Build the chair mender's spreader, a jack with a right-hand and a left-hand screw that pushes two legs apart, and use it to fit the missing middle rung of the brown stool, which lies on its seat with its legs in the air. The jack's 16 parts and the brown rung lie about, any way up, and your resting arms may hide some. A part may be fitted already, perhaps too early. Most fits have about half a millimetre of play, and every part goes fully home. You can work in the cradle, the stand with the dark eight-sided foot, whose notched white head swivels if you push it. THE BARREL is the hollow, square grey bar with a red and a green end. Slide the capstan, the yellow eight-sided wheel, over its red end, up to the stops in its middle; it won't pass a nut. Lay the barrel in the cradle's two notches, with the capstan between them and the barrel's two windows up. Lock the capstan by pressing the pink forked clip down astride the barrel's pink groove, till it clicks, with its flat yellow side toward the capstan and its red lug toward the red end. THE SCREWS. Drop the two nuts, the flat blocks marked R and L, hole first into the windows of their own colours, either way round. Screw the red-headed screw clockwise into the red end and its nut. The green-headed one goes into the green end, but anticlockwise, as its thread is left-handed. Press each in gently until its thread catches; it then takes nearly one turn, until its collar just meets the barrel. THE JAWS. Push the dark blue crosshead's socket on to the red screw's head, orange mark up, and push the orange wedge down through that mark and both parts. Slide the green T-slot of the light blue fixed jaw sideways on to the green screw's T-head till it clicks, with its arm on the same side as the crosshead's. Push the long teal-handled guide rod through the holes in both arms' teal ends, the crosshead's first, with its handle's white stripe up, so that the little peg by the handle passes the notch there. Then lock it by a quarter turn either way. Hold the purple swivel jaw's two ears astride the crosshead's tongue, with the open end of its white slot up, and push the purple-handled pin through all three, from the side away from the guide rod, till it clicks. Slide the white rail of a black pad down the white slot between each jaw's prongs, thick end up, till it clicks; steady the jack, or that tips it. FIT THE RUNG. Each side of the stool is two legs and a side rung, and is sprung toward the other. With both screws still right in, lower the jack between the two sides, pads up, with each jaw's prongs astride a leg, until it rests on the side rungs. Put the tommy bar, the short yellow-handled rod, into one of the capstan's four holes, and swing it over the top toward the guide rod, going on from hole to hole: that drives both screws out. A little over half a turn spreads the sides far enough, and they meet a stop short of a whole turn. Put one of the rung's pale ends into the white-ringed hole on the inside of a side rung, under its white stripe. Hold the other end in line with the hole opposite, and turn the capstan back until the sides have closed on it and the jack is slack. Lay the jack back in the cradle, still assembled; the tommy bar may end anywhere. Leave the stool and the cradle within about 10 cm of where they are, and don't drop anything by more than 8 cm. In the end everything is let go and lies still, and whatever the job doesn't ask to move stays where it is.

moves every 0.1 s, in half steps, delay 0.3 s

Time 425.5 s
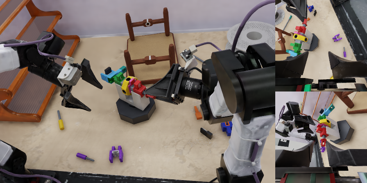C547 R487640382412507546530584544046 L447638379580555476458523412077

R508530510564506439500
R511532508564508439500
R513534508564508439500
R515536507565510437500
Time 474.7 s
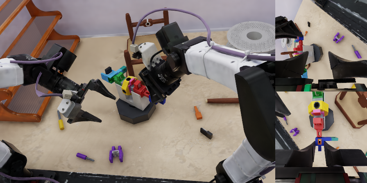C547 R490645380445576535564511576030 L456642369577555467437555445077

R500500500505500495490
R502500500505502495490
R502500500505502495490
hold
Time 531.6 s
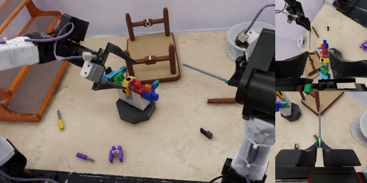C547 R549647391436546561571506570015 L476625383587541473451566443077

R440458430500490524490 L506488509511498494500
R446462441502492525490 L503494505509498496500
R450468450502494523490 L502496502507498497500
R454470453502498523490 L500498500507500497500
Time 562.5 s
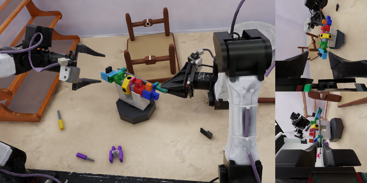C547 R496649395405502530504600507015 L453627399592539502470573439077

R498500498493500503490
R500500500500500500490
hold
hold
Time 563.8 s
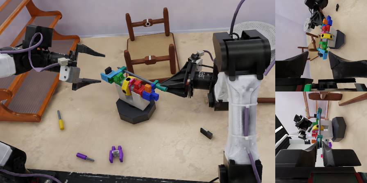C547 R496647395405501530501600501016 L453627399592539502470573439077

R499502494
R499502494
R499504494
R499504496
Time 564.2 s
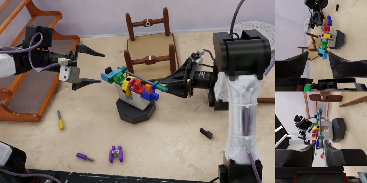C547 R496647395405500531501600502032 L453627399592539502470573439077

R499504496
R499502496
R499502496
R499504496
R499504496
R499502496
R499502496
R499502496
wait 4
R514500513 L498492512492492511500
R526500523 L494484521484482521500
R538498535 L488478532480472531500
R547498545 L479474537479466535500
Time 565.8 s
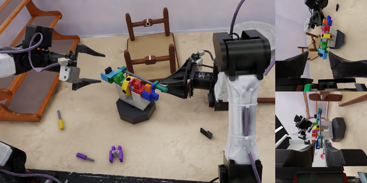C547 R496647395405501531501600502032 L453627399592539502470573439077

R535470533496502499500 L471490527479466537500
R517442517492500497500 L466504520477468536500
R501414504493498495500 L465510514479470535500
R497412504501498494500 L472504511487476526500
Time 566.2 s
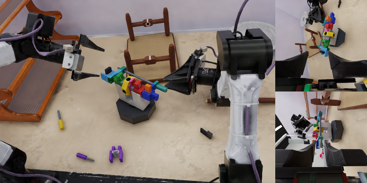C547 R500647399405500531502600504032 L452624403587549506468565431077

R491412494502498488500 L470500509489476524500
R486428487497500485500 L470496511491476525500
R478424478491500480500 L469492515491476527500
R479436480495500483500 L475490514494480523500
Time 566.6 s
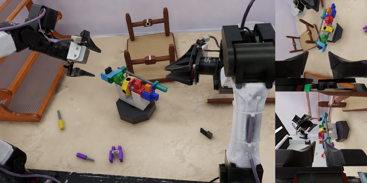C547 R501636400405503531504600503032 L449625404578562510468552421077

R473450469493500474529 L468492510493478525500
R468468455488502467529 L462494507493474529500
R465474449486502465521 L462492507495474530500
R459472434491500458500 L454490508494472533500
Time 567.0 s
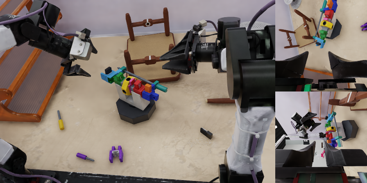C547 R499624397405509530511599505036 L445626405570570512470544416077

R458482427493500452500 L446492506493470537500
R470494442491502458500 L452490507494474531500
R469504437492502456500 L446490504495472536500
R471512438495504452500 L441488499495470540500
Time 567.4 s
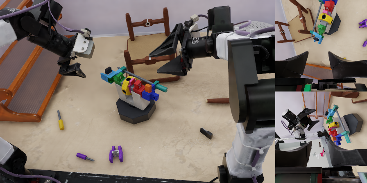C547 R492619390408525529527596501060 L441626405559579514473536411077

R475510451497502461500 L451488501498476534500
R473508448500502457500 L445484500499474536500
R474512453502504454500 L437484499499472540500
R480510464501506462500 L445482500502476535500
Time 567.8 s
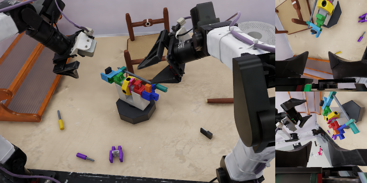C547 R485621380414545525546589497060 L435626405545588516478528407077

R473514456501504460500 L441476499503476537500
R477520461502508458500 L434472496503474541500
R481514470503510464500 L443470498504478535500
R476520465503508462500 L457476502505484525500
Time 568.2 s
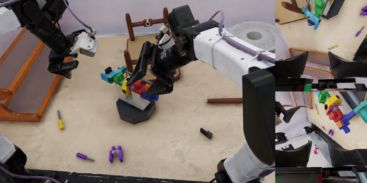C547 R479625371424562521563578499060 L429625404529594517483523404077

R477524469504512458500 L469484500505490517500
R479516480505512464500 L479484502506494511500
R474526477503512462500 L485484505506496509500
R477542483501514460500 L489484506507496507500
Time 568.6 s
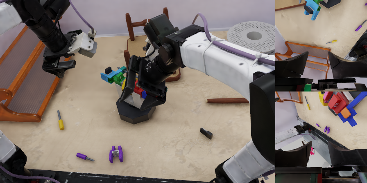C547 R475630363437576518577564500060 L423624403515597518488520403077

R480542488501516462500 L493484507507498505500
R473548481501512462500 L497490506
R474548487503514460500 L497494504
R475542493505512464500
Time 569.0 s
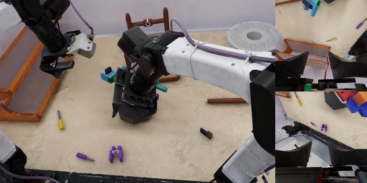C547 R469636356452586517587549502060 L422623403511597519489520403077

R473552493505512462500
R476556498505512462500
R474554499505512464500
R477552504506510469500
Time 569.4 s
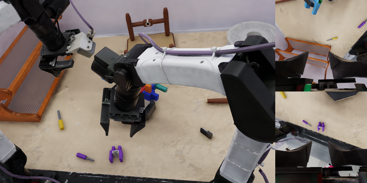C547 R464645350469594515595531502060 L421622404510597521489522403077

R484542511507512473500
R489530514508510479500
R489522514507510483500
R494518513507508485500
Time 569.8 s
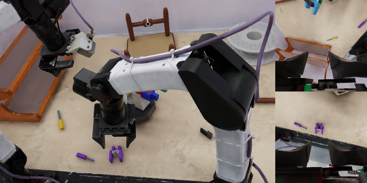C547 R460656347486598514599514502060 L421622404510597521489522403077

R494514511506508487500
R494510511506506489500
R496510509506506489500
R496510511506506489500
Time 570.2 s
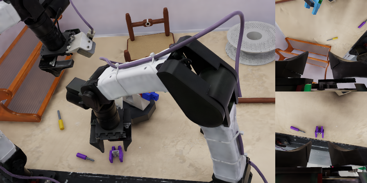C547 R458661348493599515600507501060 L421622404510597521489522403077

R496510509504506489500
R496506509506506491500
R501500508505506493500
R502494509505506495500
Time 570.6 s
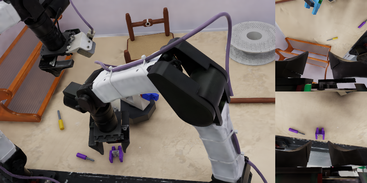C547 R456663348496599515600503501060 L421622404510597521489522403077

R502492509505506495500
R502492511505506495500
R502492511505506495500
R501494508505504497500
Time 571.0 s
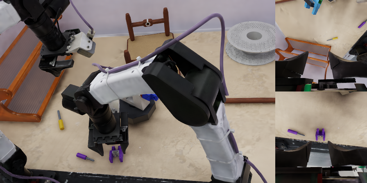C547 R456665348498599514600502501060 L421622404510597521489522403077

R503500505
R504502501
hold
hold
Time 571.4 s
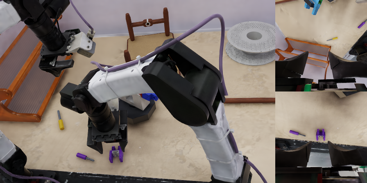C547 R456664349499599516600501499060 L421622404510597521489522403077

hold
hold
R500516498
R501528496500498500500
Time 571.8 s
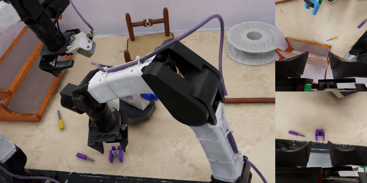C547 R456664349501599517600500498060 L421622404510597521489522403077

R501532494
R503538494
R503536496
R500534500
R502526500
R500524500
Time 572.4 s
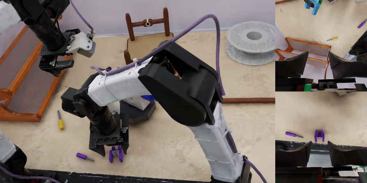C547 R457667349502599516600498499060 L421622404510597521489522403077

R502524500
R502528498
R504530499
R504524499
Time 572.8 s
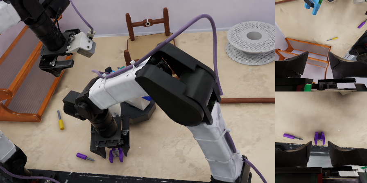C547 R456670349501599516600499499060 L421622404510597521489522403077

R502518498
R502512498
R502510498
R504510499
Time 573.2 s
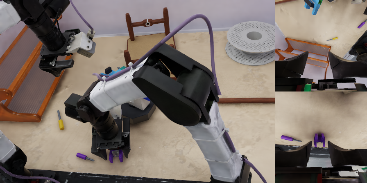C547 R457672349501599516600499499060 L421622404510597521489522403077

R507510497
R504510499
R502506498
hold
